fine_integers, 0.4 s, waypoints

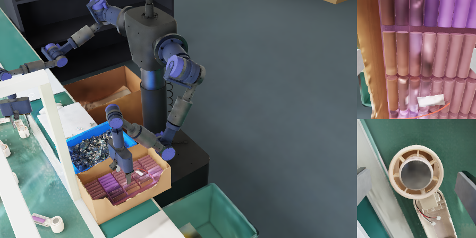R 687 -264 52, 4 10 -99, 93 -37 0, 72. L 416 489 136, 2 3 -100, 4 -100 -3, 90. Camera 822 1504 1324, -45 -64 -63, -82 58 0
68683,-26384,5220,-25477,-17279,-1338,7196,41642,48877,13641,-31139,-574,-265,8958

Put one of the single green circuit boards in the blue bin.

66936,-25439,8416,-27410,-14761,-1038,5629,41742,48679,13620,-31138,-576,-254,8958
